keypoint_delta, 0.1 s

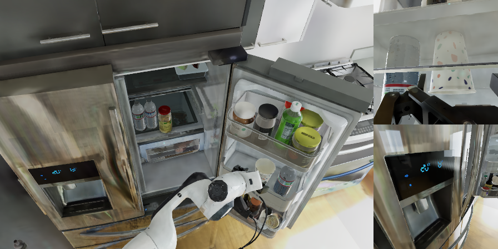R 290 1026 666, 57 61 56, -70 1 71, 88. Camera 1235, 0 73 69, 100 0 0

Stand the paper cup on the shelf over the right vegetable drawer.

R524509524499503497500502499
